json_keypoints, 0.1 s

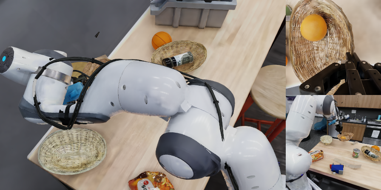R 653 63 133, -11 -45 -89, 28 84 -46, 7. Camera 148 269 997, 36 -35 -87, -70 -72 0
{"arm": {"points": [666.6, 116.4, 239.1, 649.6, 51.2, 138.9, 657.2, 74.2, 126.4]}}

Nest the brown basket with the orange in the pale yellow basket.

{"arm": {"points": [660.1, 115.5, 250.5, 641.8, 54.8, 148.2, 646.8, 72.0, 139.0]}}
